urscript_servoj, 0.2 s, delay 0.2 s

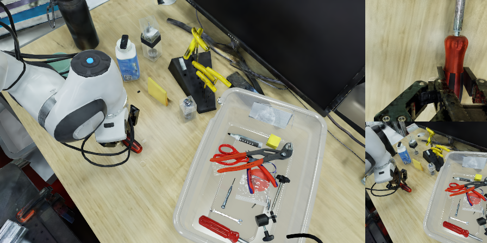R joints 24 14 -12 -147 11 162 85, 445 76 33, 0 0 -100, 100 10 0, 30. Camera 309 -282 813, 33 32 -89, 69 -72 0
servoj([0.4166, 0.2462, -0.2115, -2.5607, 0.1871, 2.8238, 1.4769])
rq_move(168)

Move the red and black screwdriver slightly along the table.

servoj([0.4062, 0.3024, -0.1960, -2.5246, 0.2062, 2.8431, 1.4656])
rq_move(255)
